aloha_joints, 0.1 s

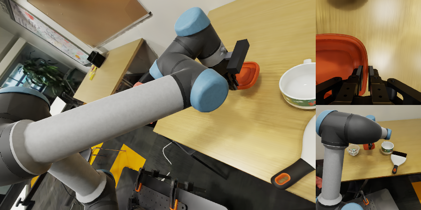R joints -221 -59 93 -124 -90 62, 573 -318 114, 0 1 -100, -98 22 0, 9. Camera 241 -516 585, 36 71 -60, 27 -70 -67
[-3.856, -1.035, 1.624, -2.157, -1.566, 1.078, 0.10]

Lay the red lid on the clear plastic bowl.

[-3.812, -1.042, 1.630, -2.155, -1.567, 0.931, 0.00]
